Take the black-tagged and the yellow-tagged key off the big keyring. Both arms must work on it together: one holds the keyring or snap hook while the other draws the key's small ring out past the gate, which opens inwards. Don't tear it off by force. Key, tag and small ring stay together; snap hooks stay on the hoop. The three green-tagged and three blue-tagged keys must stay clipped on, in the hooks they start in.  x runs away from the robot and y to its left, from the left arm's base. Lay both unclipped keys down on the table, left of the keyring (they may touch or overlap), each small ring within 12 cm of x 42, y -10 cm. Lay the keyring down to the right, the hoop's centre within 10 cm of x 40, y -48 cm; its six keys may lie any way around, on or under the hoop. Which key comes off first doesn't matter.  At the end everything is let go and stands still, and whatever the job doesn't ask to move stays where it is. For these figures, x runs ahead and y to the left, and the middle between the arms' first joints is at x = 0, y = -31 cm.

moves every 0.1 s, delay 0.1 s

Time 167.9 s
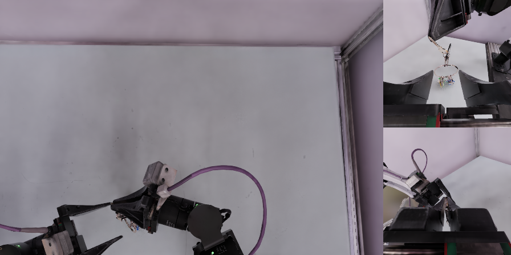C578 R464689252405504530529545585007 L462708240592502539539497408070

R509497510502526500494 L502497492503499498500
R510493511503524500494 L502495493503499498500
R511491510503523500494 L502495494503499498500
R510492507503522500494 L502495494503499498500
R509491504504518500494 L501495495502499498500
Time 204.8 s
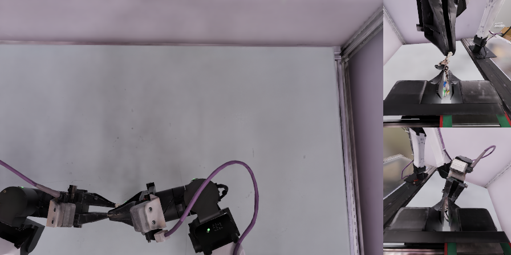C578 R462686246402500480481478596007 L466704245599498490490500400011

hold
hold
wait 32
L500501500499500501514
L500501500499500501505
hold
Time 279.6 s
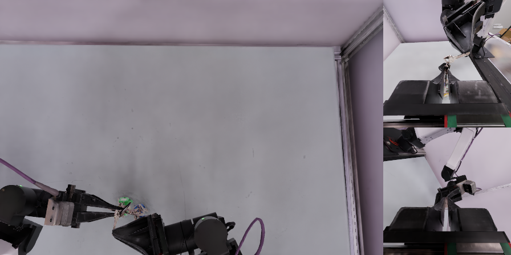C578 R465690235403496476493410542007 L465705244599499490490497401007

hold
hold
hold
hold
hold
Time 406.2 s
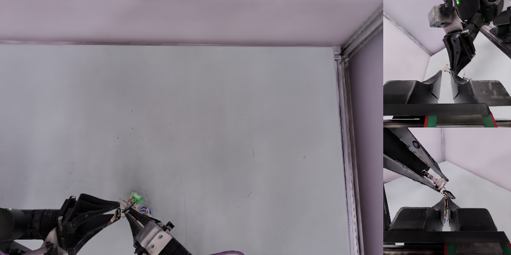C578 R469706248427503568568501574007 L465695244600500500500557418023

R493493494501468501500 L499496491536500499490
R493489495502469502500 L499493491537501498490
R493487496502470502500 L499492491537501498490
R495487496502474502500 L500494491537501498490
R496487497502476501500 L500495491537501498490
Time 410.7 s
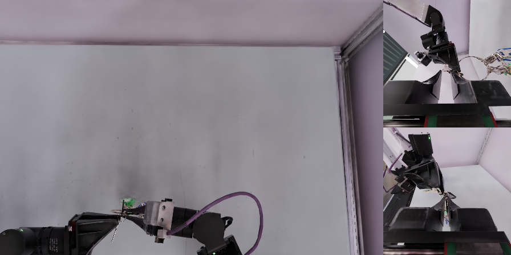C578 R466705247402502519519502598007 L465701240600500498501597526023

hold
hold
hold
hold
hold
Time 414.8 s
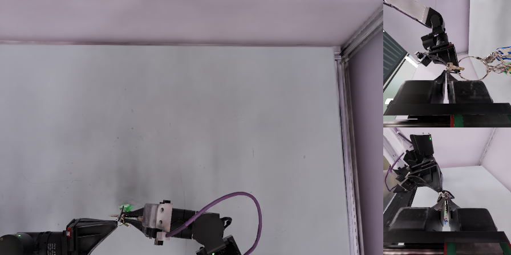C578 R466704245401502516516502599007 L464701238600500499500597525002

R502500505500503500500 L500501496
R502500505500503500500 L500501496
R502500505500503500500 L500501496
R502500505500503500500 L501501496
R502500505500503500500 L501501497
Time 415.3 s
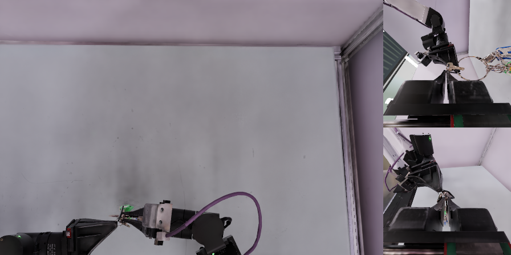C578 R466704245401502516516502599007 L463701238600500500500597526002

R502500505500503500500 L501501497
R502500505 L501501497
R502500504 L501501497
R501500504 L501501497
R501500504 L501501497
R501500504 L501501497
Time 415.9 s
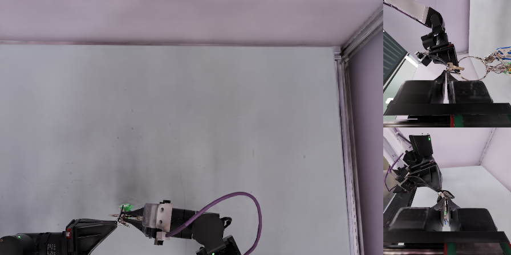C578 R466704245401502516516502599007 L463701238600500500500597526002

R501500503 L501501497
R501500503 L501501497
R501500503 L501500497
R501500503 L501500497
R501500502 L501500497
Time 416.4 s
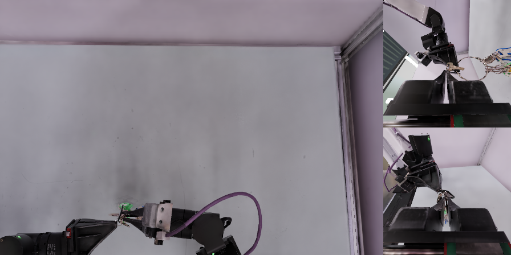C578 R466704246401502517517502599007 L463701238600500500500597526002

R501500502 L501500498
R501500502 L501500498
R501500502 L501500497
R501500502 L501500498
R501500502 L501500498
R501500502 L501500498
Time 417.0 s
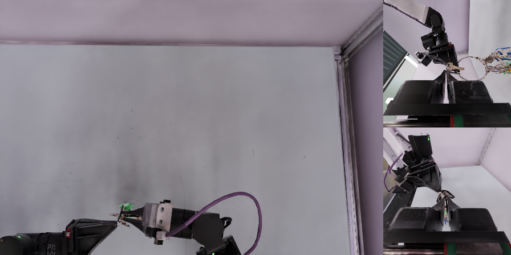C578 R466704246401502517517502599007 L463701238600500500500597526002

R501500502 L501500498
R501500502 L501500498
R501500502 L501500497
R501500502 L501500498
R501500502 L501500498
R501500502 L501500498
R501500502 L501500498
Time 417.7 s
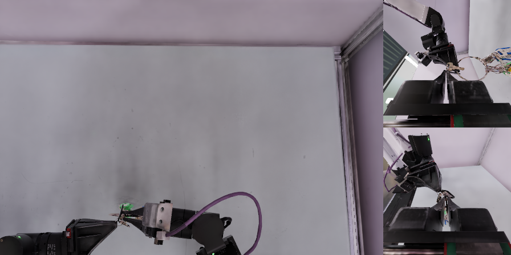C578 R466704246401502517517502599007 L463701238600500500500597526002

L501500498
R501500502 L501500498
L501500498
R501500502 L501500498
R501500502 L501500497
L501500498
L501500498
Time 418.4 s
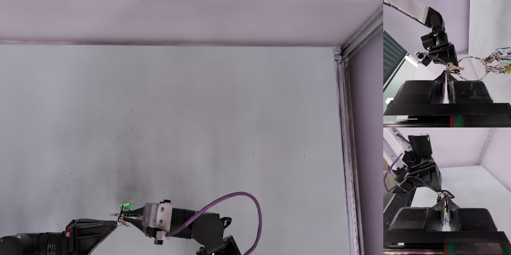C578 R466704246402502517517502598007 L463701238600500500500597526002

L501500498
L501500498
L501500498
L501500498
L501500498
L501500498
L501500498
L501500498
L501500498
L501500498
L501500498
L501500498
L501500498
L501500498
L501500498
L501500498
L501500498
L501500497
L501500498
L501500498
L501500498
L501500498
L501500498
L501500498
L501500498
L501500498
L501500498
L501500498
L501500498
L501500498
L501500498
L501500498
L501500498
L501500498
L501500498
L501500498
L501500498
R501500501500501500507 L501500498
L501500498
L501500498
L501500498
L501500498
L501500498
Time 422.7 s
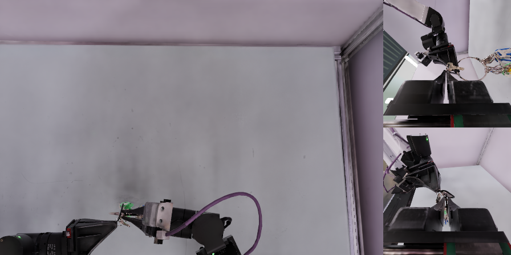C578 R466704246402502518518502598008 L463701238600500500500597525002

L501500498
hold
L501499498
L501500498
hold
hold
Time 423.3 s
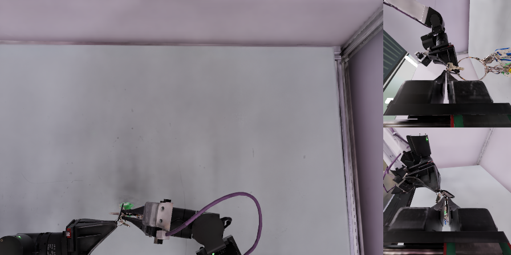C578 R466704246402502519519502598008 L463701238600500500500597525002

hold
hold
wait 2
L500500497
L499500495
L498501493
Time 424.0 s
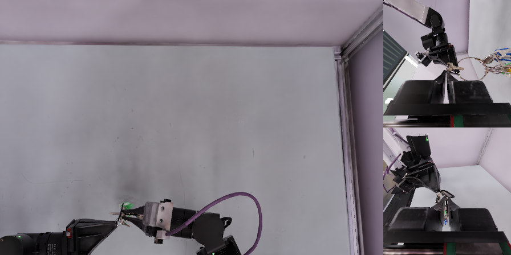C578 R466704246402502519519502598008 L463702237600500500500597525002

L498501491
L498501492
L498499493
L499498494
L499498494
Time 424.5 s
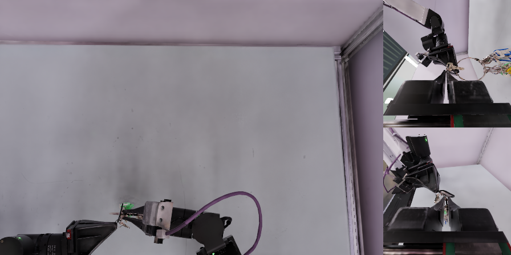C578 R466705246402502519519503598008 L463702237600500500500597525002

L499498494
L499498494
L499498494
R500498499 L498498494
L499498494
L499498494
L499498494
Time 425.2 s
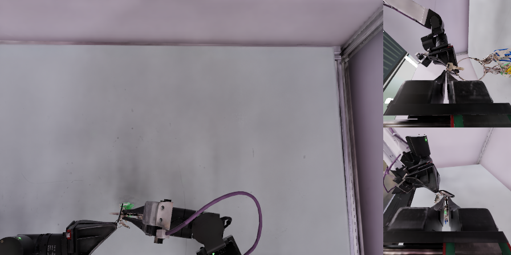C578 R466705246402502519519503598008 L463702237600500500500597525002

R500498499 L499498494
R500498499 L499498494
L499498494
L499498494
L499498494
R500498499 L499498494
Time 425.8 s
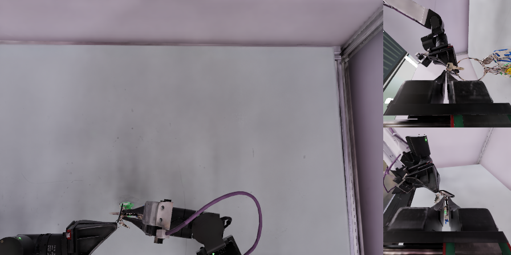C578 R466705246402502519519503598008 L463702237600500500500597525002

L499498494
L499498494
L499498494
R500498499 L499498494
R500498499 L499498494
R500498499 L499498494
L499498494
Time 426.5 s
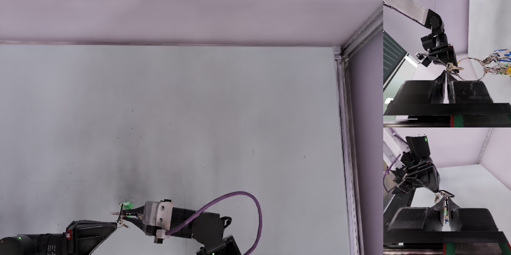C578 R466705246402502519519503598008 L463702237600500500500597525002

R500498499 L499498494
L499498494
R500498499 L499498494
R500498499 L499498494
R500498499 L499498494
R500498499 L499498494
R500498499 L499498494
R500498499 L499498495
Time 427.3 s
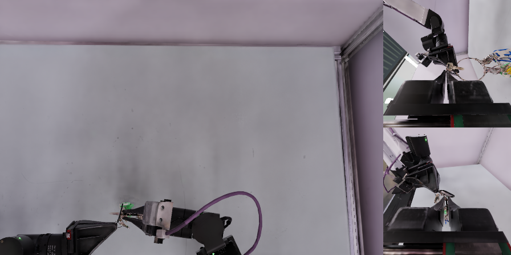C578 R466705246402502519519503598008 L463702237600500500500597525002

R500498499 L499498495
L499498495
R500498499 L499498494
R500498499 L499498494
R500498499 L499498494
R500498499 L499498495
R500498499 L499498495
R500498499 L499498494
L499498494
R500498499 L499498495
R500498499 L499498495
L499498494
R500498499 L499498495
R500498499 L499498494
R500498499 L499498495
R500498499 L499498495
R500498499 L499498495
L499498495
L499498495
L499498495
L499498495
L499498495
L499498495
L499500496
L499502496
L499504496
L499505497
L500506498
L500508499
L500508499
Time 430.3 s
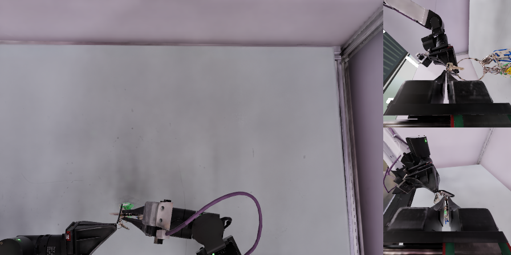C578 R466705246402502518519503598008 L463702236600499500501596526002

L500507499
L500507499
L500507499
L500507499
R500499500502500501507 L500507499
L500507499
